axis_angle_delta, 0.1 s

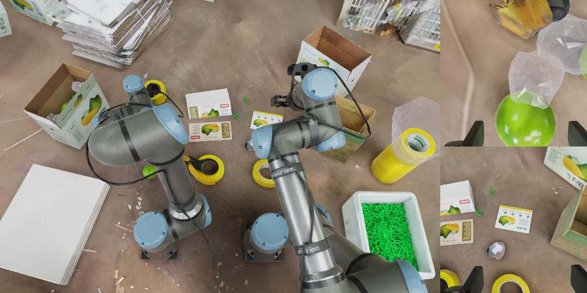R 371 -266 421, 46 -1 -89, 0 -100 1, 87. L 507 301 45, 0 0 -100, 4 -100 0, 80. Camera -231 -43 1269, 46 1 -89, 1 -100 -1

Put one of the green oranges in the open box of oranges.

right gripper: 8.8
left position: 0.0 0.0 -1.6; rotation: 0.02 0.91 0.42 0.1; gripper: 8.0
